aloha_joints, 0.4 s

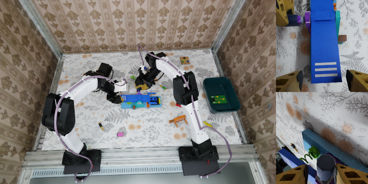R joints 22 141 122 -72 -45 11, 382 -8 76, -31 63 -71, 7 -73 -68, 33. L joints -24 101 72 -46 31 64, 313 92 110, 1 -55 -83, -100 -2 0, 55. Camera -138 -9 939, 49 1 -87, -3 -100 -2
[-0.422, 1.762, 1.264, -0.811, 0.537, 1.123, 0.59, 0.375, 2.466, 2.123, -1.262, -0.785, 0.200, 0.35]

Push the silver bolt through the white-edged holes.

[-0.422, 1.762, 1.264, -0.811, 0.537, 1.123, 0.60, 0.366, 2.512, 2.139, -1.294, -0.842, 0.194, 0.35]
